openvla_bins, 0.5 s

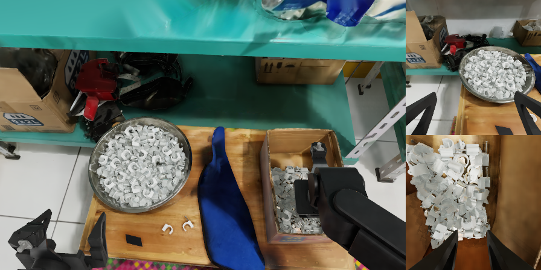R 234 150 629, 13 41 90, 99 -1 -13, 37. L -233 151 544, 6 -65 76, 100 4 -4, 99. Camera 711, -3 -46 -89

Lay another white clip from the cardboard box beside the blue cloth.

129 131 134 128 128 128 98 128 128 128 128 128 128 253
